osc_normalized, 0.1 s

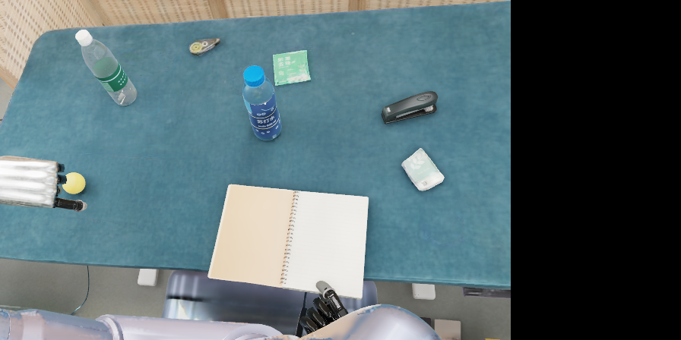R 172 -167 33, 97 21 -8, -9 5 -99, 5, tips -16 104 102, -36 117 130, -33 84 76, -47 88 63, -61 83 52. L 255 315 194, 0 10 -100, -3 -99 -10, 81, tips 4 83 129, 19 153 144, 24 80 83, 42 84 81, 55 82 65. Camera 3 -198 858, 43 19 -88, 10 -98 -16

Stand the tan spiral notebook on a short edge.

[0.069, -0.016, 0.105, 0.060, 0.086, -0.019, 1.00, 0.000, 0.000, 0.000, 0.000, 0.000, 0.000, 0.000, 0.000, 0.000, 0.000, 0.000, 0.000, 0.000, 0.000, 0.000, 0.000, 0.000, 0.000, 0.000, 0.000, 0.000, -0.67, 0.000, 0.000, 0.000, 0.000, 0.000, 0.000, 0.000, 0.000, 0.000, 0.000, 0.000, 0.000, 0.000, 0.000, 0.000]
